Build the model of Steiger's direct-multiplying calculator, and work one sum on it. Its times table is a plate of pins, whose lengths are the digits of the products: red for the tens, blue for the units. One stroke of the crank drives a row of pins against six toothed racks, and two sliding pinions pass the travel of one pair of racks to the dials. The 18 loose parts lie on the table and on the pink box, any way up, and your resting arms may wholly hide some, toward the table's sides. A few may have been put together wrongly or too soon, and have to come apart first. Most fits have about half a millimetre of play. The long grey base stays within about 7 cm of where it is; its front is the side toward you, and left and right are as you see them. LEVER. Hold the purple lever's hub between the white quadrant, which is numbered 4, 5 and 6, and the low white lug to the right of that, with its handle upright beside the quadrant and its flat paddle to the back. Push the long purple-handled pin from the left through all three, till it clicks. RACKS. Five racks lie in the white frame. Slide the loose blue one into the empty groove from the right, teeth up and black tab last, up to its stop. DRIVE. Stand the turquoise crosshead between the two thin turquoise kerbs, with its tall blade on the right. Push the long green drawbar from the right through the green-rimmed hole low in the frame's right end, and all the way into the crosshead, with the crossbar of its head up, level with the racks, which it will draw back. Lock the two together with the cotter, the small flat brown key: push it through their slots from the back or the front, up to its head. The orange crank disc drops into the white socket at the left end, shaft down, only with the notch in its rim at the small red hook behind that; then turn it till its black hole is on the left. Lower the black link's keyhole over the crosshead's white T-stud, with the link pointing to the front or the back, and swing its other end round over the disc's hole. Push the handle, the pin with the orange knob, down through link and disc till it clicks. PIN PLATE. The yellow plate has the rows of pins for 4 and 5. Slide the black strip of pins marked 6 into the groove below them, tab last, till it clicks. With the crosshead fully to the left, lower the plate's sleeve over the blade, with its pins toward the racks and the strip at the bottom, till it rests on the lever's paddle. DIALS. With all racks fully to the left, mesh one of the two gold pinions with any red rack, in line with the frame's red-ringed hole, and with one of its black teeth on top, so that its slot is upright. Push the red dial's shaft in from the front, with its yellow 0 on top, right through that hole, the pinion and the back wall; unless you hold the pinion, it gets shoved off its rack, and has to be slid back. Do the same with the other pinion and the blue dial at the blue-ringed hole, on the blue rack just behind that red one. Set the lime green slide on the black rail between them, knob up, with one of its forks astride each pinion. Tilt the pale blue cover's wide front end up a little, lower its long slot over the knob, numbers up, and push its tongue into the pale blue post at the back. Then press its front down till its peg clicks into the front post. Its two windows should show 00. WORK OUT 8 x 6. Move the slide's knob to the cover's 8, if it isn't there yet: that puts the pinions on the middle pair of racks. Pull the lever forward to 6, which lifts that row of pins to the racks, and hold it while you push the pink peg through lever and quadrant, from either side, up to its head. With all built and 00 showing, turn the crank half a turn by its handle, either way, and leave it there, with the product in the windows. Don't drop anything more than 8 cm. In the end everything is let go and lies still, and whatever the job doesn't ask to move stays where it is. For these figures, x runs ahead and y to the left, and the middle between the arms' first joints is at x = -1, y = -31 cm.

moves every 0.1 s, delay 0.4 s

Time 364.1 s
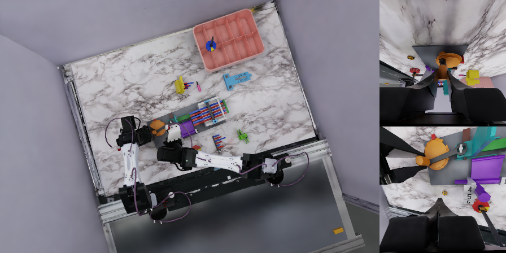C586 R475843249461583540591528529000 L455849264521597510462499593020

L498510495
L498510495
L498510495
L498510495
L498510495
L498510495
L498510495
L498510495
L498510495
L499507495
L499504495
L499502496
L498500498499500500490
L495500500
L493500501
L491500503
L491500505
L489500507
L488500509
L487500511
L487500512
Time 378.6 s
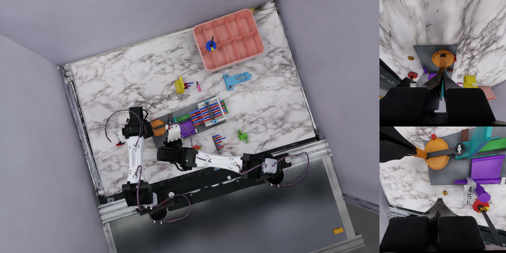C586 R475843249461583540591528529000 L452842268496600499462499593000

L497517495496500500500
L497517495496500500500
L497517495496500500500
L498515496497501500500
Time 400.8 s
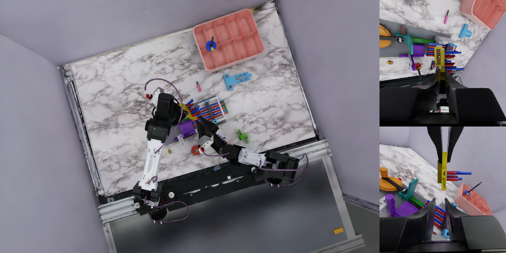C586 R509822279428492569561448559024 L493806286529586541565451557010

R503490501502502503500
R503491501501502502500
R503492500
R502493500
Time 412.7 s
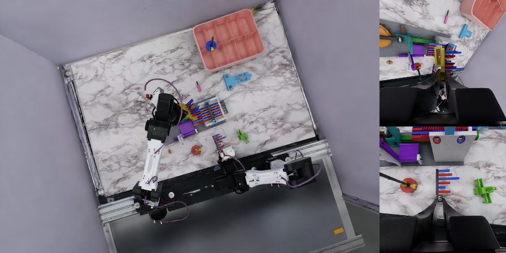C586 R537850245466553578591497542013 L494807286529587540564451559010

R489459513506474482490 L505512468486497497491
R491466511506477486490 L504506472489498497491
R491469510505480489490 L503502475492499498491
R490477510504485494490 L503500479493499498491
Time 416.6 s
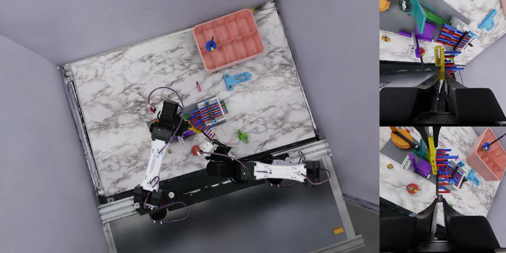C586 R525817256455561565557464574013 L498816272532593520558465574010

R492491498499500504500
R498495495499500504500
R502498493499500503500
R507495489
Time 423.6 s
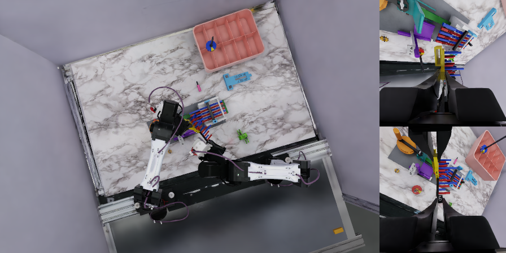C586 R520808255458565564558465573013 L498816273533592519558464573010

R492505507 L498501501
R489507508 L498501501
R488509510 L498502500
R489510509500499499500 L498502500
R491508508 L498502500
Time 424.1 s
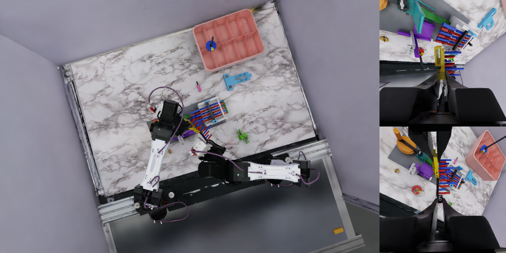C586 R520808255458565564558465573013 L498816273533592519558464573010

R493507506500499498500 L499502500
R495506504 L499502500
R496504502 L499502500
R497503501
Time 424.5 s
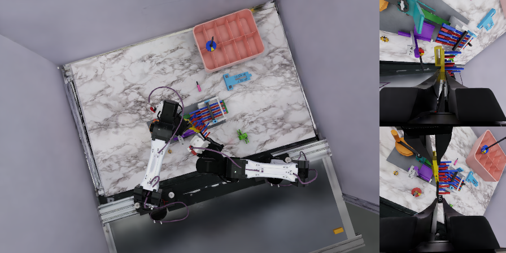C586 R518810258459565564559466573013 L498816273532592520558464573010

R498503501
R498503501
R498503501
R498502500
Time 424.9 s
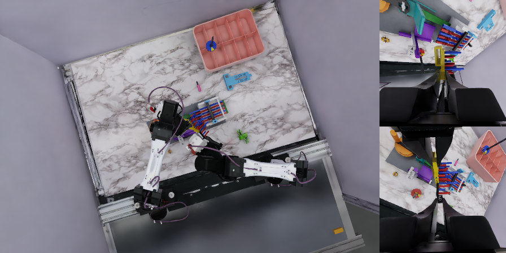C586 R517811259459565564558465573013 L498816273532593520558464573010

R499502500
hold
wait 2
R497501502
R494503504500499501500
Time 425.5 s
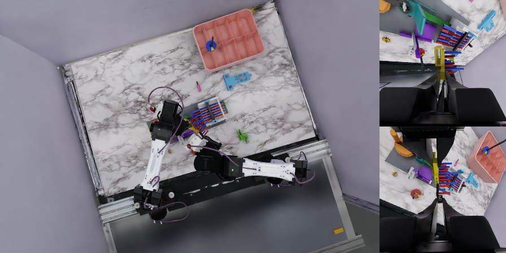C586 R516812259459565564558465574013 L497816273531593520558465574010

R492505507
R491505509
R491506509
R491507509501500502500
R493506508
R495505506
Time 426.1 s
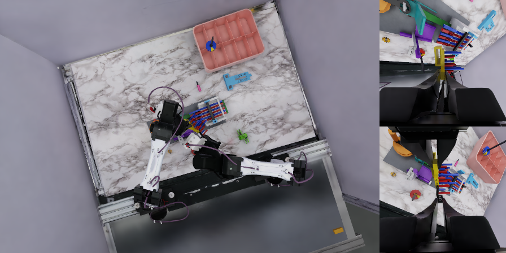C586 R515813261460566563557464574013 L498816273531593520558465574010

R497503504
R498501502
hold
hold
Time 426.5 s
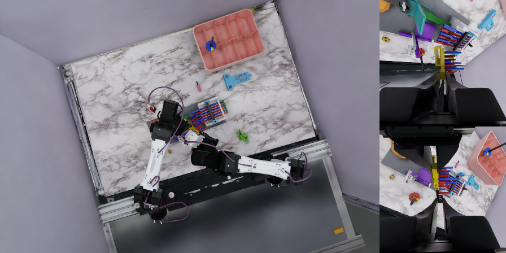C586 R513816263460566563557464574013 L498816273532593520558465574010

hold
R497502502499500500490
R496503504
R494504506498501500490
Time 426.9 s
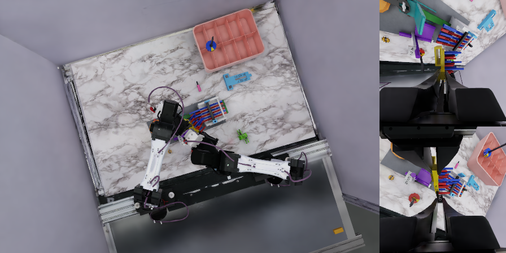C586 R513816264459566564557464574013 L498816273531593520558465574010

R494504508
R495503507498501499490
R496501506499501499490
R497499504 L501498498
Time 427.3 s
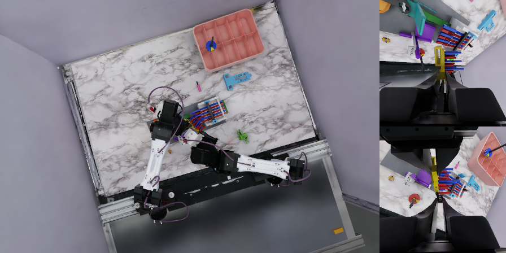C586 R512817265459566564558465574013 L498816273531593520558465574010

R498498502 L501497497
R499498502 L501497497
R499497502 L502497497
R499498502 L502497497
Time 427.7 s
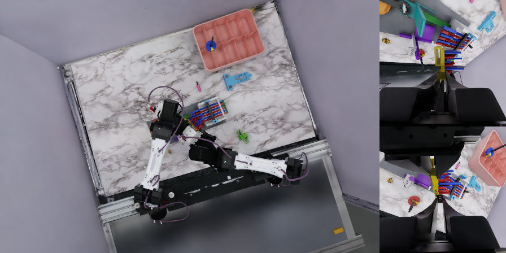C586 R511819266460566563558465573013 L497817274531593520558465574010

R499498501 L502497497
R499498501 L502497497
R499498501 L502497497
R499498501 L502497497
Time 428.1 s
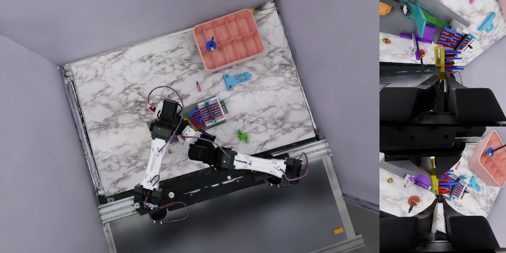C586 R511819267461567563558465574013 L497817274531593520558465574010

R499498501 L502497497
R499498501 L502497497
R499498501 L502497497
R499498501 L502497497
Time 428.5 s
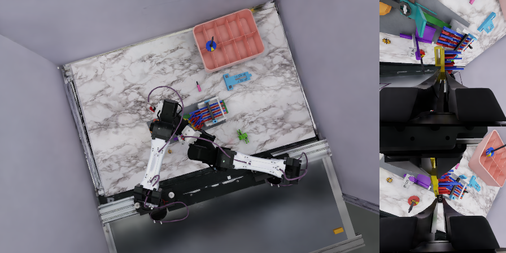C586 R511819267461567563558465574013 L497817274531593520558465574010

R499498501 L501497497
R500499500500500500504 L501497497
R500501500 L501497497
R500501500500500500514 L502498498
R500501500500500500511 L501498498
R500501500500500500509 L501498499
L502498500
R499501498 L501498500
L501498500
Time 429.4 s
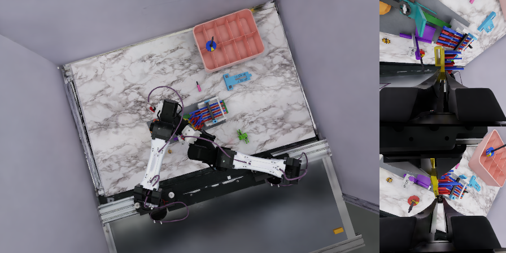C586 R511819267461568563558465574024 L497817273531593519558466574010

L501498500
L501498500
R501498495 L501498500
R502494491 L501498500
R506488486 L501498500
R510481481
R512480480
R513479481 L500503505
R514482488 L492508509501498504491
R512485491 L490509512502497505491
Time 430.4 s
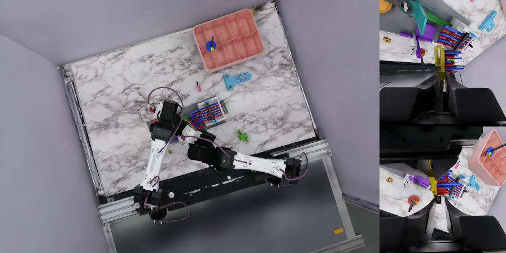C586 R511817265462568563558464573024 L498816272532593519558465574010

R510486493 L490509512502497505491
R510488494 L491508511502498505491
R509487495 L493508510502498505491
R509487495 L495507508501499503491
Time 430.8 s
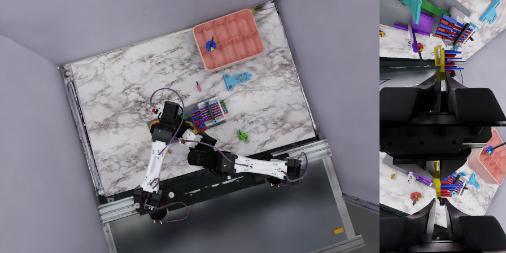C586 R512815262462568562558465574024 L500814270536592517558463573010

R508488496 L497506506
R506492499 L499504503
R503497501 L499502501
R501502502
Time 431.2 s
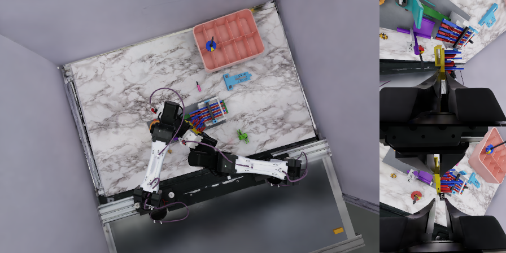C586 R513814261462569562557465574024 L499815272533592520559464573010

R500503501
R499502501
R498503500 L501498499
R498503500 L501498499
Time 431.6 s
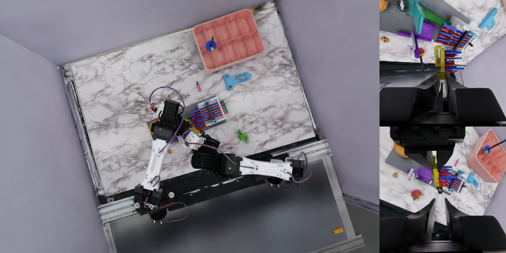C586 R515811260461567563558465573024 L498816273532593519559465573010

R499502500 L501498499
R498502500 L501498499
R499502500 L501499499
R499502500 L501499498
R499502500
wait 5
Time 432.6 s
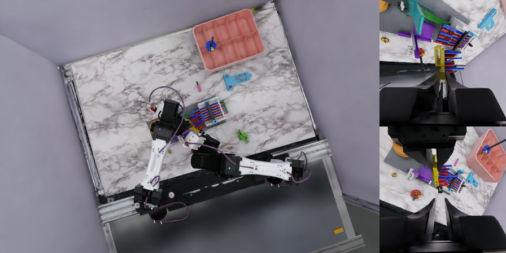C586 R515812261462568563558465573024 L498816273532593520558464573010

R505499499 L496499503499501501491
R512498498500500499500 L491498507498502503491
R517497496 L481497521502505509491
R523496495499499499500 L472500531506507514491
R525496492498496501500 L466503523511511523491
R525498490496494502500 L463504511515514530491
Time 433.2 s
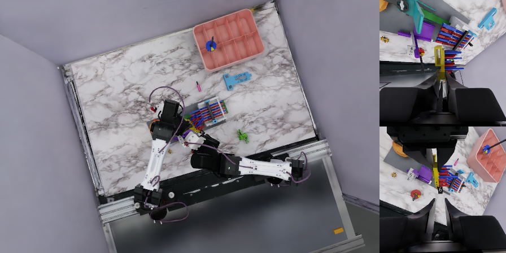C586 R515812261462568563558465573024 L498815273532593520559464573010

R512503485493486504500 L465502498515515533491
R498507481490478507500 L465496495515515532491
R484508479489471511500 L468489492516515532491
R475505478489466514500 L467484493517515532491
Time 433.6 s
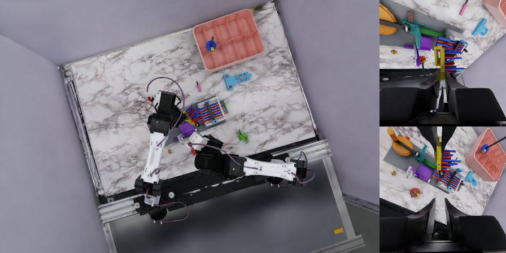C586 R519810260460567563559466573024 L492814282524594525567465566010

R469494477492462520500 L471484493516512531491
R465485474495458526500 L476485492515510530491
R459477473496459535500 L494491493512506522491
R453471475496462542500 L509497494509503515491
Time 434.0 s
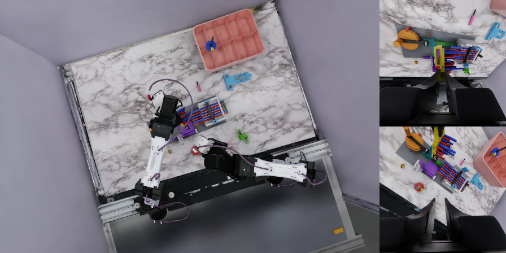C586 R520811255446569548545476586024 L484814279501594533585481549010

R448479482490471545500 L516501499507501509491
R446488489484479546500 L516505502506499506491
R459498491481482542500 L510511504506497504491
R471503490480483539500 L504517505505497504491
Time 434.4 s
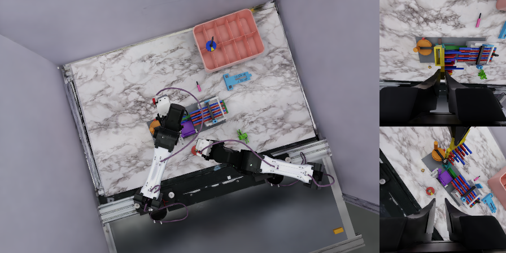C586 R513811251423559526524489596024 L482811275488590541592494539010

R490507491482484532500 L499519503504497504491
R501509494484485527500 L497514502504497504491
R509512500487489518500 L497505503505497503491
R514517504488492511500 L497499504506497503491
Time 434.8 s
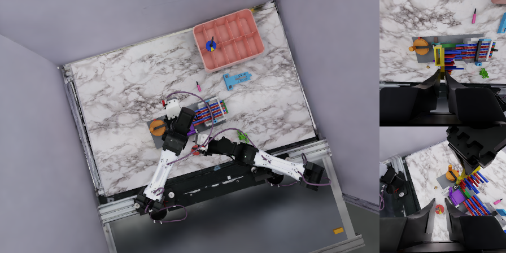C586 R501818251405530506511514598024 L488814274487589543594497535010

R515515503491493507500 L497497503506497502491
R515514502493494506500 L496497502506497502491
R513512499495495504500 L496497502505497503491
R512511497496495503500 L496497502505497503491
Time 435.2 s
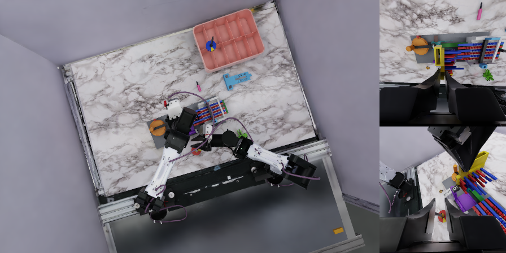C586 R501826254402518499505530595024 L488818274486590542594499535010

R509505494498495503500 L497497502504497503491
R508502493499495503500 L498497502504498502491
R507501491500495502500 L498498501503498501491
R507501491500495502500 L498498501
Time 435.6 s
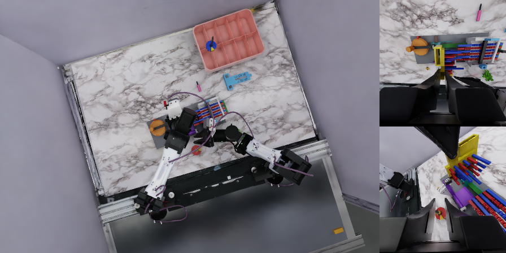C586 R504832258401516499505538592024 L488818274485589543593499536010

R507501492500495502500
R507501492500495502500
R505501493500496501500
R502499495500497501500
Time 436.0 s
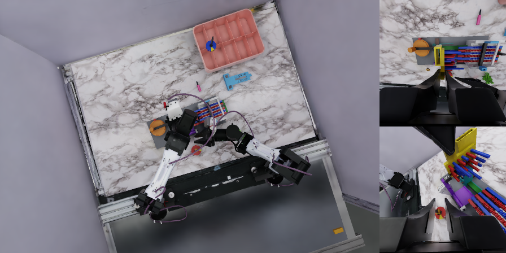C586 R505832258401515498505540592024 L487817274482587546593499538010

R501498497
R501498498
hold
hold
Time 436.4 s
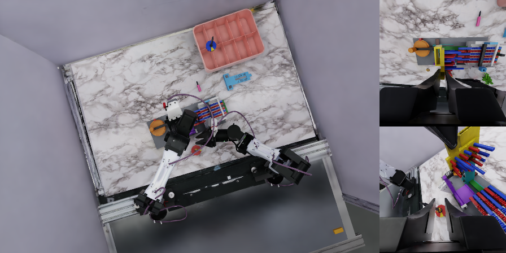C586 R506833257401514495502540592024 L487817274482587546592499538010

R500498501
R500498501
R500498501
hold
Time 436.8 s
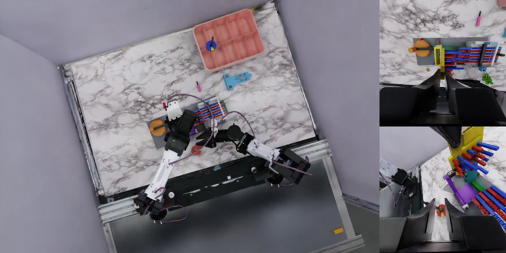C586 R507833256401514494500540592024 L487817274482587546592499538010

hold
hold
hold
hold
L502501500
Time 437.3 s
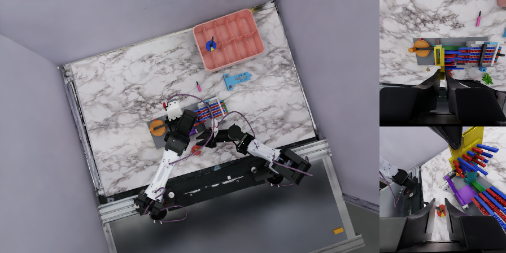C586 R507832256401513494500540592024 L487817274482587546592499538010

L502501501499498500491
L503503502
L503506503500499499491
L503509503
L503512503
L503515502
L502518500
L501516499
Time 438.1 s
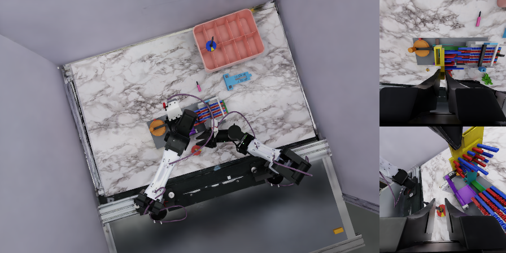C586 R507833256401514494500540592024 L487817275482587546592498539010

L501515498498500500491
L501510499
L502505500
L501505499
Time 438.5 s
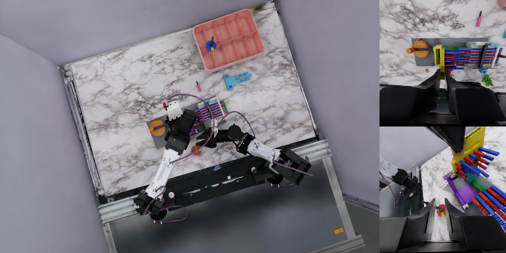C586 R507833256401514494500540592024 L487820275482587546592499539010

L501505499
L501505499
L501505499
L501504499
L501503500
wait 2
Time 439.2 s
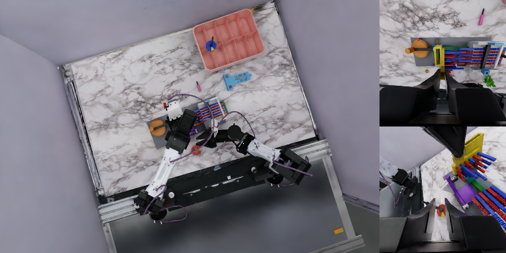C586 R507833256401514494500540592024 L487822274482587545592499539010

L501503501501499500507
L501504502
L501507502
L501508502
L501508501
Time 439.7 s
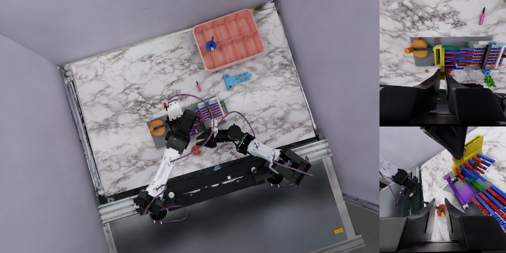C586 R507833256401514494500540592024 L487823274482587545592499539010

L500507500
L500502500
hold
L500496500
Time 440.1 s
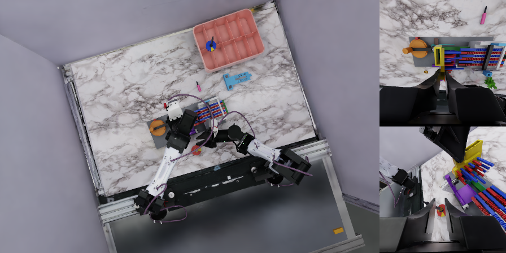C586 R507833256401514494500540592024 L487825274482588545592499539010

L500496500
L500496499
L500496500
L500496500
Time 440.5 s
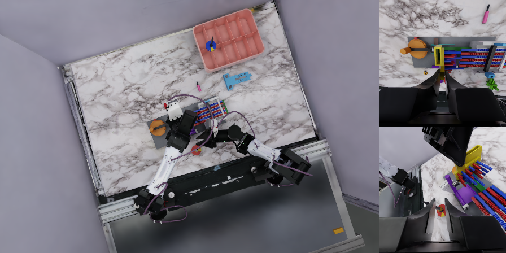C586 R507833256401514494500540592024 L487828274482588545592499539010

L499496500
L499496500
L499496500
L499496500
L499498500
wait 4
L501503502
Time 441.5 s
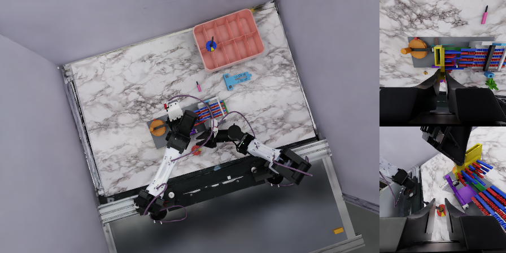C586 R507833256401514494500540592024 L487827274482587545592499539010

L502506504501500500500
L502512504
L502518504
L502522504
L502522505
L502521505
L502522505
L502522504
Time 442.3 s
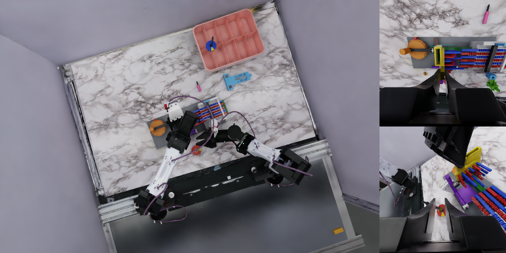C586 R507833256401514494500540592024 L487830274481587546592499539010

L501522503
L501519502499500500500
L500516501
L500512501
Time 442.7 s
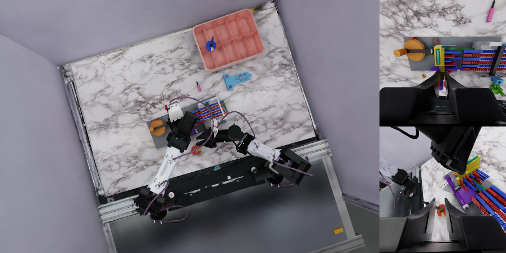C586 R507833256401514494500540592024 L487835274481587546592499539010

L500511501
L500510501
L500509501
L500509501
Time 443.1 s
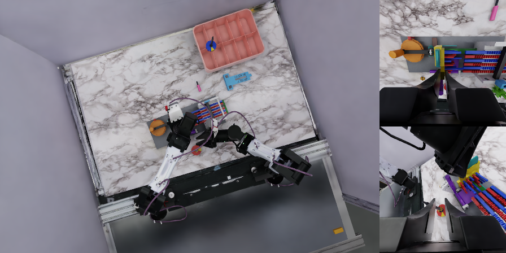C586 R507833256401514494500540592024 L487839274481587547592499539010

L500509501
L500508500
L500508500
L500508500
L501507501
L501506500
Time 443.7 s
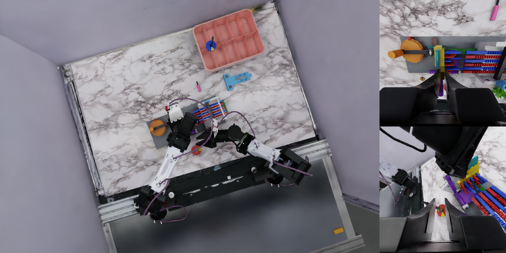C586 R507833256401514494500540592024 L487839274481586547592499539010

L500503500
hold
hold
L500500500500500500514
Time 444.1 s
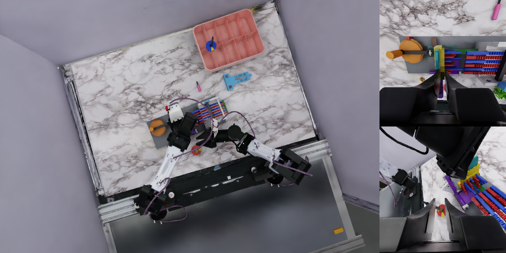C586 R507833256401514494500540592024 L487841274481587546592499539010

L500500500500500500512
L500500499500500500509
L499500498
L499495496
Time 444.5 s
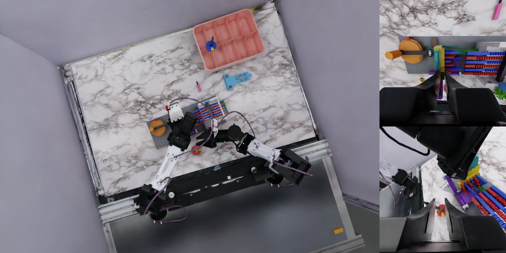C586 R507833256401514494500540592024 L487841275481587546592499539011

L499490495
L500481493
L501471490
L502466491
L504462493
L503468494
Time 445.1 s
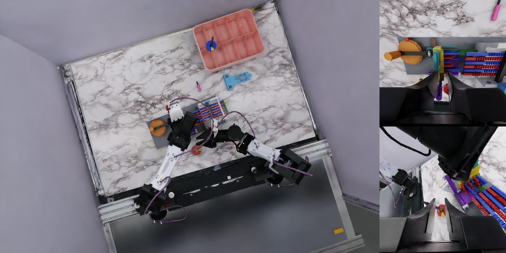C586 R507833256401514494500540592024 L488841275481587546592499539022

L502473494
L501477496
L501479497
L502478499503500499500
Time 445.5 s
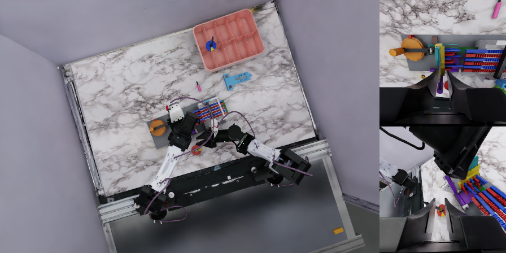C586 R507833256401514494500540592024 L488838273480588544592501540022

L502478499504500499500
L502480500504500499500
L501487499
L499495499
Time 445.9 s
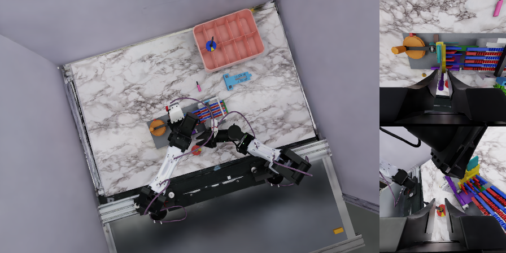C586 R507833256401514494500540592024 L488837272480588543592502540022

L498502500
L498504500
L499504501
L499504501
